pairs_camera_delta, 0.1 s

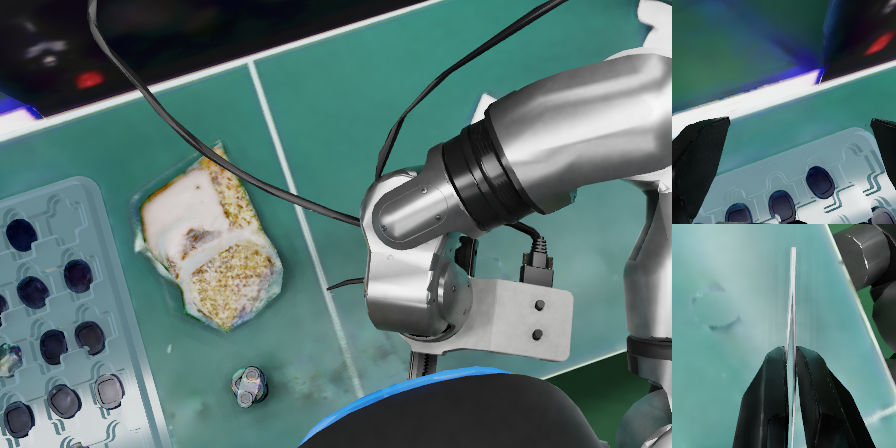R 105 84 603, 36 25 90, -14 97 -21, 6. L -315 -33 573, 5 -64 77, 100 4 -3, 82. Camera 661, 0 -21 -98

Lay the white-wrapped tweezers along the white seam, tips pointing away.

R: position x=-50 y=-6 z=+6 rotation rx=-0.3 ry=+4.9 rz=+29.9 grip=-6 | L: position x=+0 y=+0 z=+0
